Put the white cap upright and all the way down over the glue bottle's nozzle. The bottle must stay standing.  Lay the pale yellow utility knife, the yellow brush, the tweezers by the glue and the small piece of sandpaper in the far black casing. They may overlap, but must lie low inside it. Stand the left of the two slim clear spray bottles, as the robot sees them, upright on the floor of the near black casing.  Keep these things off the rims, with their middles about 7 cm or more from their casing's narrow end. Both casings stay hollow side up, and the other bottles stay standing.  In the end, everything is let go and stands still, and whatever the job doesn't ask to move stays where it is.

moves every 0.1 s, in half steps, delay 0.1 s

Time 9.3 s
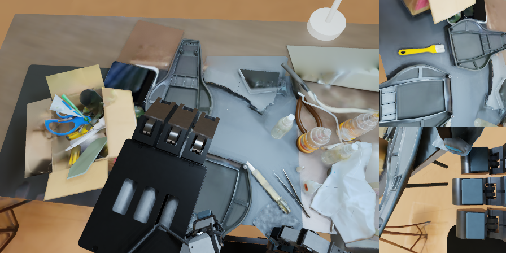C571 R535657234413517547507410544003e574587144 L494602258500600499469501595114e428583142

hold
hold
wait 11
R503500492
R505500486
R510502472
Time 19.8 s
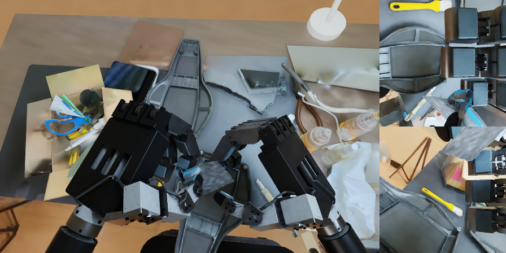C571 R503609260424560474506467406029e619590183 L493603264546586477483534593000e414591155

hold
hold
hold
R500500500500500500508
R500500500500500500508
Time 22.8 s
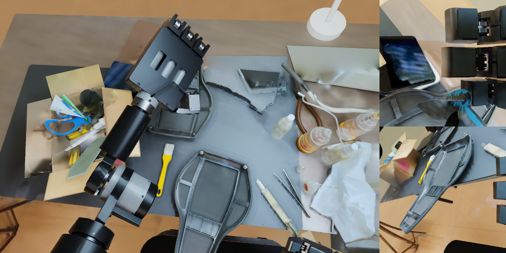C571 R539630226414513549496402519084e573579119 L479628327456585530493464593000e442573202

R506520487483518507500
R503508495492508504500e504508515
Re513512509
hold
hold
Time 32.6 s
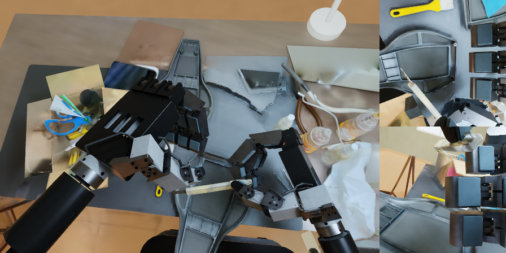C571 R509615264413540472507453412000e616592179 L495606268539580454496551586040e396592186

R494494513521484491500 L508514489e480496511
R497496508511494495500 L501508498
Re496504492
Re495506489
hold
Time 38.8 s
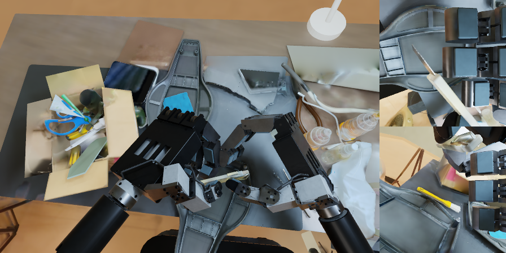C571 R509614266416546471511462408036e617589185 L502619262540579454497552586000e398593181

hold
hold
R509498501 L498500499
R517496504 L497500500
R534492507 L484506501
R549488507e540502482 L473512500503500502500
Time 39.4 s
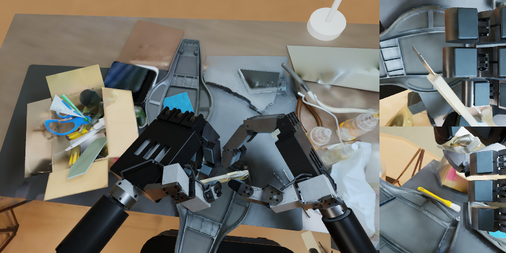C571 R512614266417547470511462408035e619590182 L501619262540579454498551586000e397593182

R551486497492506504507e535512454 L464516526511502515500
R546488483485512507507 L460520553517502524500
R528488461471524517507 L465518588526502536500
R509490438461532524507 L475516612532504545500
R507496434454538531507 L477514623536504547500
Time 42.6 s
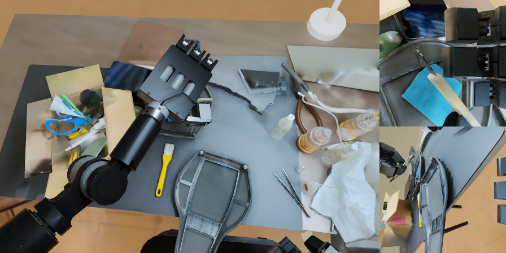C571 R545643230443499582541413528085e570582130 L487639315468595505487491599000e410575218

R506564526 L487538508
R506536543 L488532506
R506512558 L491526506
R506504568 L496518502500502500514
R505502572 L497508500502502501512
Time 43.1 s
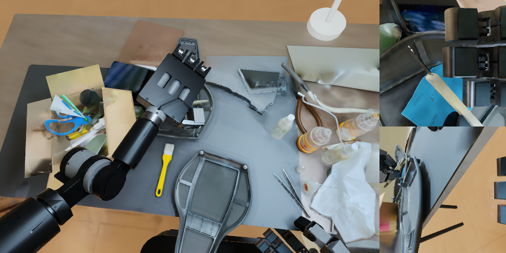C571 R546655242442500582541414529085e573586142 L483648317468595505488490599009e414570222

R506504558e484494547 L497504500502500501517
R506508541e481490533 L500502500500500500512
R504506522 L500500500500500500513
R500504507 L500500500500500500510
L501498498
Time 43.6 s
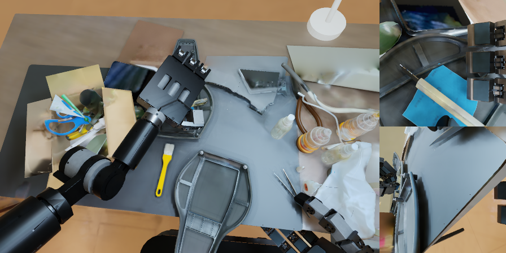C571 R548657251443500582541414529085e571586151 L483649317467594506488489599038e414570222

L503496500
L507480500
Re488492496 L513464499
Re486492495 L523442494
L531420495
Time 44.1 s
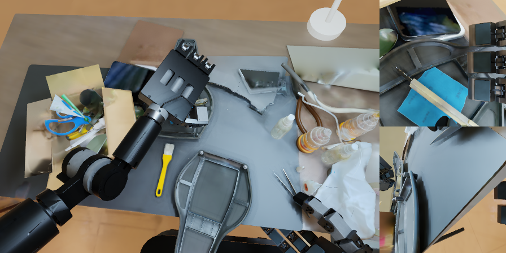C571 R547657251443500582541414529085e570585151 L486640317465593508489488599037e412572220

L525436493
L520456492496500495500
L512478496
L504498498e510506490
Le507504493
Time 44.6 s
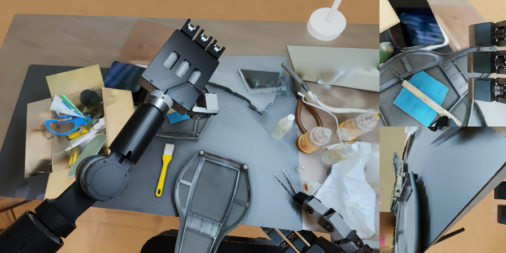C571 R547657251443500582541413529085e570585151 L490629317468594507488489599037e412577215

hold
hold
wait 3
R498504499
R500512497501498498500
R500518497
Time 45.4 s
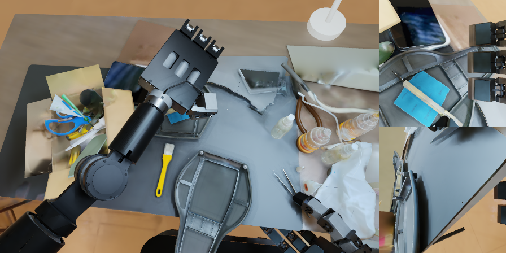C571 R547658251442500582541413529085e570585151 L489629317467594506488489599037e413578214

R498522499
R495514489500504500500
R492504480500506500500
R487502466500512500500
R482502456500516500500
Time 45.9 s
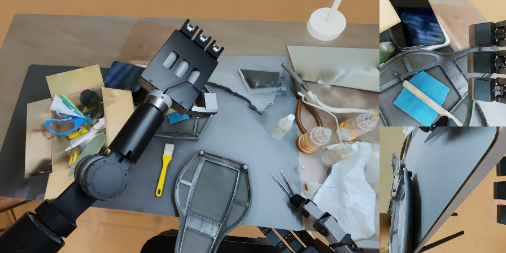C571 R546660249446499584542413525085e569584149 L489629316467594506488489599037e413578214

R478502451499514502500
R480502449497514500500
R482504456498514499500
R484502464500510500500e505502482
R491502479e515510493
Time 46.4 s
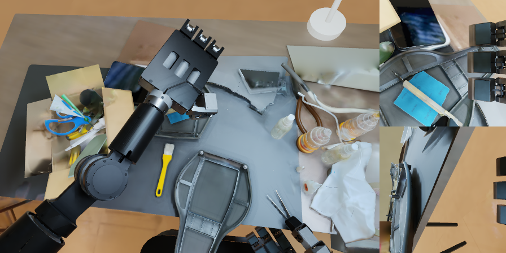C571 R540660237460498592546413518085e565582141 L489629316467594506488489599037e413578214

R497504490498502499500
hold
hold
hold
hold
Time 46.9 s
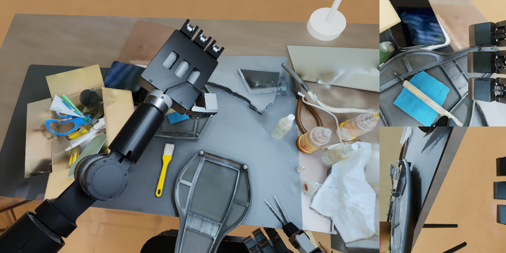C571 R540660236461499592546413518085e566582140 L489629316467594506488489599037e413578214

R501494498
R501486498
R492482504502496497500
R485482511503494492500
R473494525508490486500e502508536
R459506535511486481500e499508553
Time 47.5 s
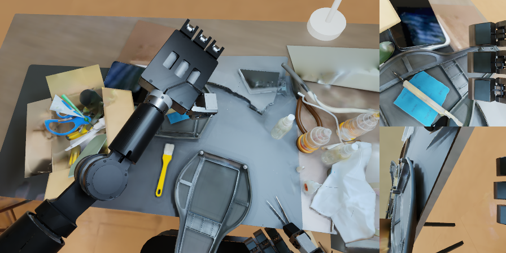C571 R537658237457499590540410518085e565582142 L489629316467594506488489599037e413578214

R465514529509488484500
R479518519505492489500
R494514513502496494500
R504510508
R513506509
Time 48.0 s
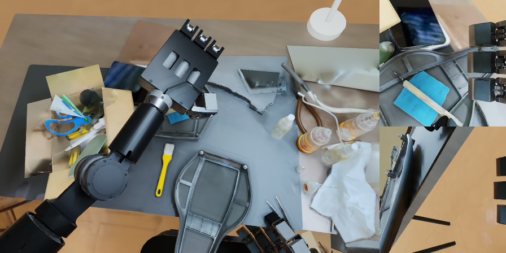C571 R532662242451500587530406517085e565583150 L489629316467594506488489599037e413578214

R519502511e518512505
R518500510e518512505
R513500506
R505496503
R500494500
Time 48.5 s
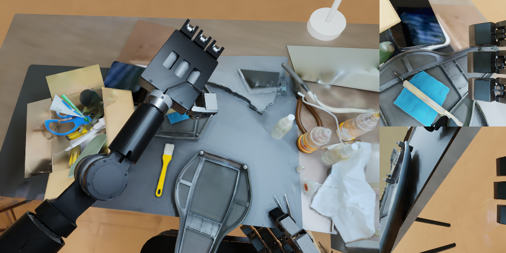C571 R536662244451500587530406517085e568585150 L489629316467594506488489599037e413578214

R502486490498492499500
R507476483498484496500
R522482464497470493500
R536490449492454490500
R543496442492450487489
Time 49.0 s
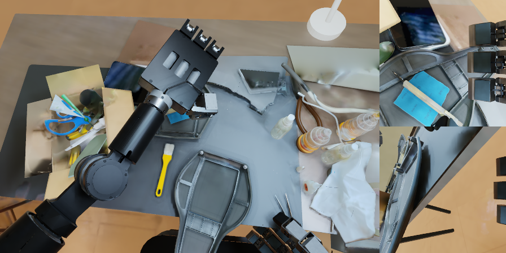C571 R539657237431506573520406526085e575587143 L489629316467594506488489599037e413578214

R546500442492450487489
R533498467496464492481
R525502486496478495478
R512502504498490496488e496496495
R506504516500500500485e480494501
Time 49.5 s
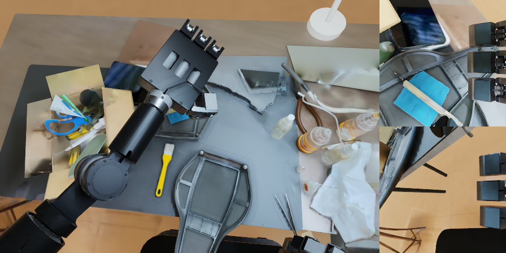C571 R547657230414514549504406534044e588591135 L489629316467594506488489599037e413578214

R500502514
R500500510
hold
hold
hold
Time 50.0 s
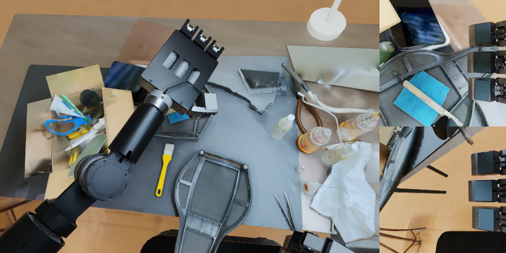C571 R547657232414514549504406533037e585590136 L489629316467594506488489599037e413578214

hold
R504500505
R506500509501502498500
R508500513501504498500
R510498517500504500500
R506498512e484494501
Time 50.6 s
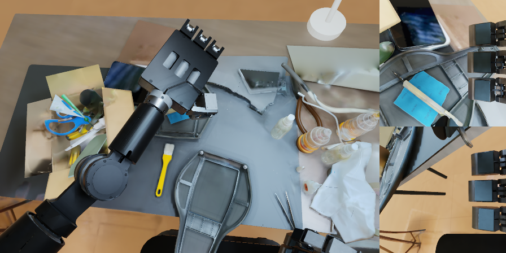C571 R548657235415514551505406533037e584590137 L489629316467594506488489599037e413578214

R504500505e483494496
R502498504
hold
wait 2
R500500500500502500492
R500500500500502500492
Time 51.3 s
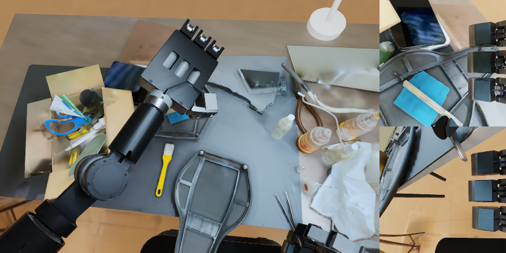C571 R549657236416514552505406533028e583590137 L489629316467594506488489599037e413578214

R497500500500502500494
R497498500500502500492
hold
hold
hold
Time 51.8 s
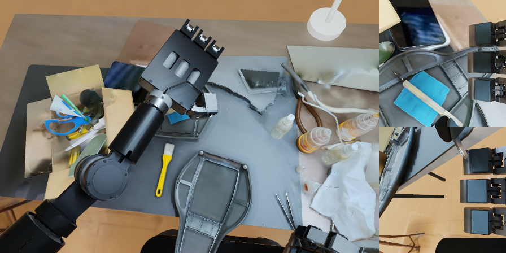C571 R549657236416514552505406533021e582590137 L489629316467594506488489599037e413578214

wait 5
R499500502502500501496
hold
R500500503
R499500504
R498500503
R499498502
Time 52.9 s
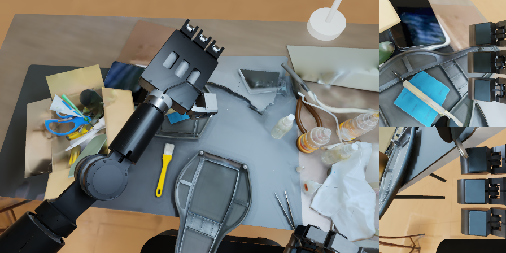C571 R548657236416513553505406533016e582590137 L489629316467594506488489599037e413578214

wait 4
R500500500500500500494
R500500500500500500494
hold
hold
hold
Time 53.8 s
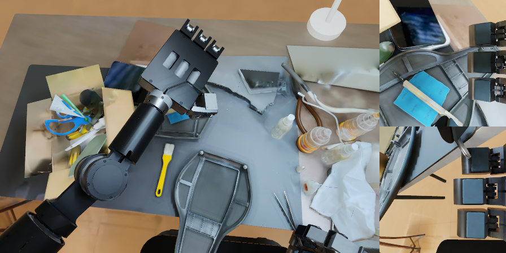C571 R548657236416513553505406532009e582590138 L489629316467594506488489599037e413578214

hold
R500500500500500500493
R500500500500500500493
hold
hold
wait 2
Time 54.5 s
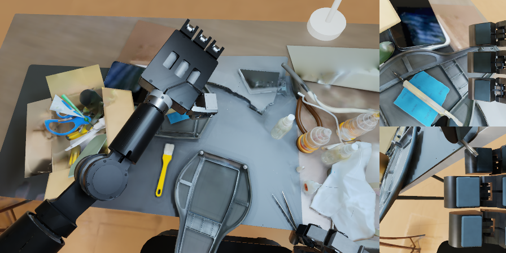C571 R548656237416513553505405532000e582590138 L489629316467594506488489599037e413578214

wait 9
R500498500
R500496500
R500490500
R502486501
R500488500
R500492500
R500496500
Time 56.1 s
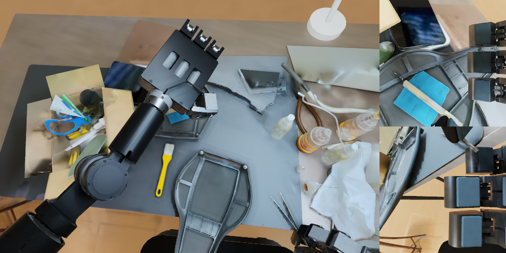C571 R548654237416513552505405532000e582589137 L489629316467594506488489599037e413578214

hold
hold
hold
R500500500500500500514
R500504500500500500508
R501506498
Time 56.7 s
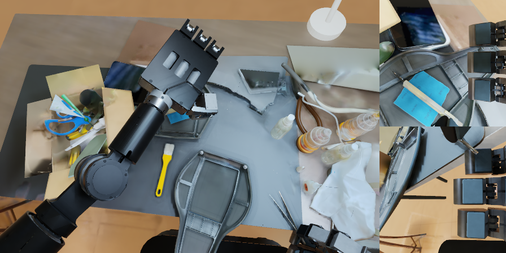C571 R548654237416513553506406532011e582589137 L489629316467594506488489599037e413578214

R501508498
R501508498500500500514
R501506498501500498514
R501506498501500498512
R501506498500500500508
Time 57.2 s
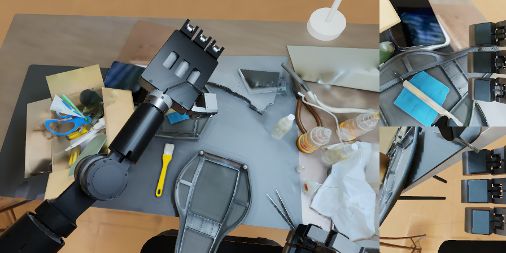C571 R548655236416513553506405532024e582589137 L489629316467594506488489599037e413578214

R501504498
hold
hold
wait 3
R499500492500500500508
R498500482500500500508
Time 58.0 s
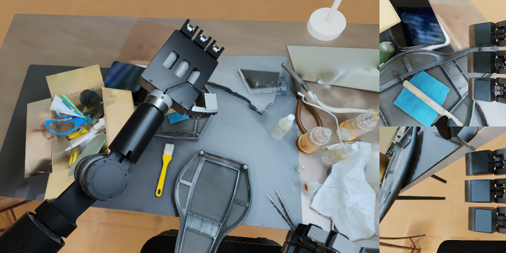C571 R548656236416513553506405532035e582589136 L489629316467594506488489599037e413578214

R495502479498500499527
R491502481501500498526
R488502496501500498530
R487504508501500498522
R491504520504500498506
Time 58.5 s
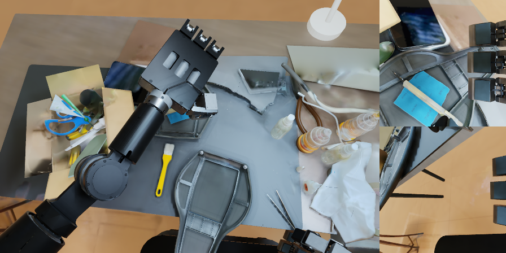C571 R547657233417514554504405532086e582589135 L489629316467594506488489599037e413578214

R494504530
R498506530
R500510527
R501516516
R501520506
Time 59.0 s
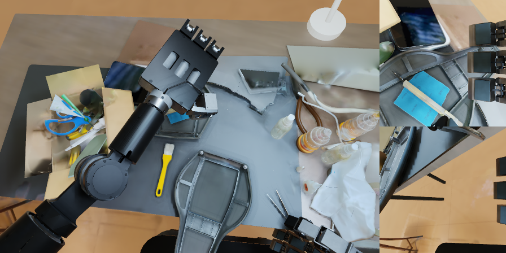C571 R545659239416514553503405530085e580589140 L489629316467594506488489599037e413578214

R498516496500506500500
R495510489498510499500
R491502484498512499500
R491496481500514500500
R494486481500508500500
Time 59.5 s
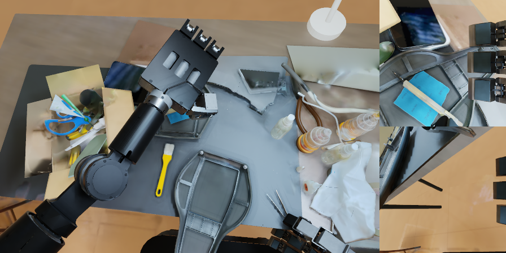C571 R545660238423513562507404528086e579589140 L489629316467594506488489599037e413578214

R497478480e508502489
R503482475497498500471e523506482
R506488467498494503471
R513492478498492506489
R519494487497490505484
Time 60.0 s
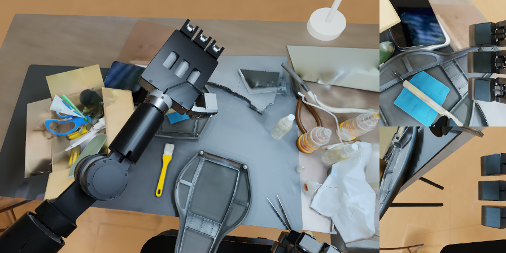C571 R545657230420513559508405531038e581589135 L489629316467594506488489599037e413578214

R516498501498494503493
R514502512499498502490
R508502513
R505502511
R501500506
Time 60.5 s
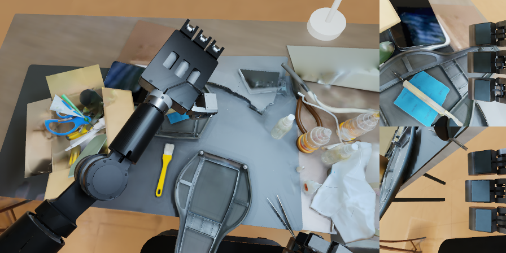C571 R548657232418512556508406532031e584590135 L489629316467594506488489599037e413578214

Re491496496
Re492496494
hold
hold
hold
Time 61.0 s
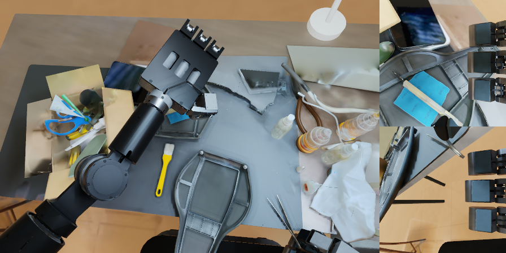C571 R550657234419512557508406532031e583590135 L489629316467594506488489599037e413578214

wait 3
R498500503
R495500504
R493498507
R494498505
R495500504
hold
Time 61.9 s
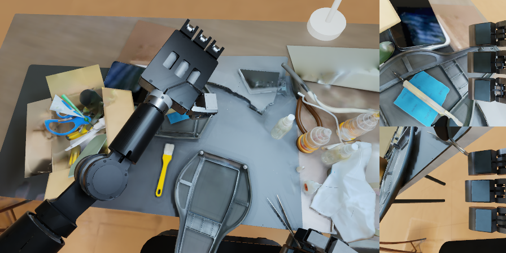C571 R548657234419512557508406533031e583590136 L489629316467594506488489599037e413578214

hold
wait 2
R502500501500500500494
R500498503500500500494
R500496503
R500496503
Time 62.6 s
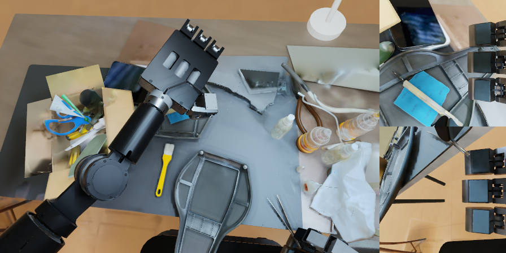C571 R548657234419513557508406533025e582590137 L489629316467594506488489599037e413578214

R500496503
R500498503
hold
hold
hold
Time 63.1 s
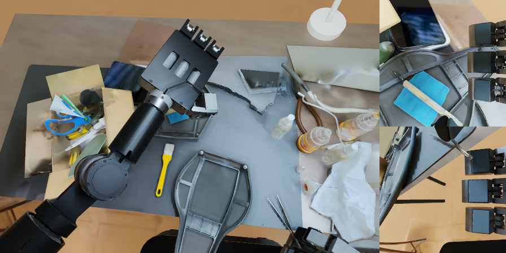C571 R548656235419512557508406532024e582590137 L489629316467594506488489599037e413578214

hold
R500500500500500500493
R502500501500500500493
hold
hold
hold
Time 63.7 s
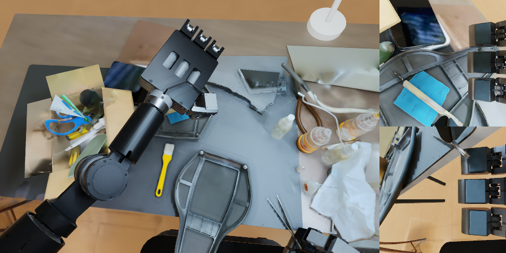C571 R548656235418513556508406532017e582590137 L489629316467594506488489599037e413578214

hold
R500500500500500500494
R500500500500500500494
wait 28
R500500500500500500492
R498500499500500500492
hold
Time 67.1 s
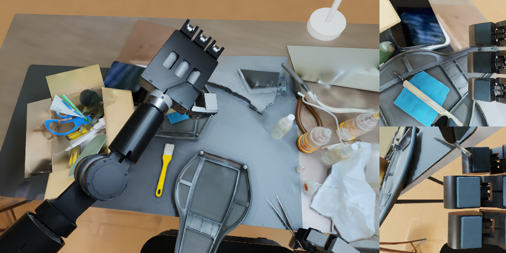C571 R548656235418512557508406532000e582590137 L489629316467594506488489599037e413578214

hold
hold
hold
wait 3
R500496500
R500492500
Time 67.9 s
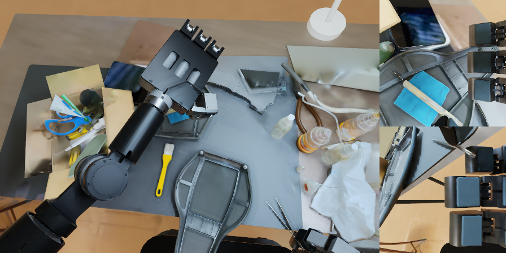C571 R548656235418513557508406532000e582590137 L489629316467594506488489599037e413578214

R500486500
R500482500
R502486501
R500490500
R500496500
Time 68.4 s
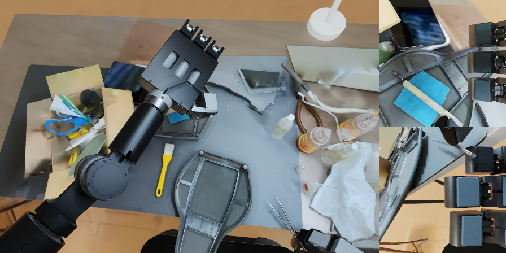C571 R548652235418512556508406532000e582589137 L489629316467594506488489599037e413578214

hold
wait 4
R500490500
R500482500
R500464500 L502492487503502500500
R500448500 L504486473504506498500
